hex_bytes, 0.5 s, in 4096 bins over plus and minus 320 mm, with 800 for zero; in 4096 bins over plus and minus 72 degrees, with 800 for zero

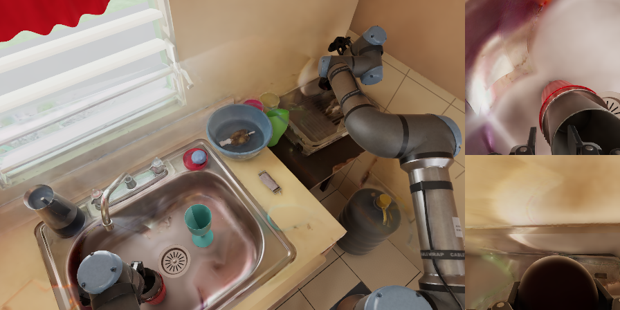R 429 905 1054, -24 91 34, 82 0 57, 70. L -250 890 159, 0 100 5, 0 -5 100, 34. Camera 1050, 0 82 57, 100 0 0

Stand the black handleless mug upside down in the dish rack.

7397FC9A3800800800AC27FE7FE8028008008009D3
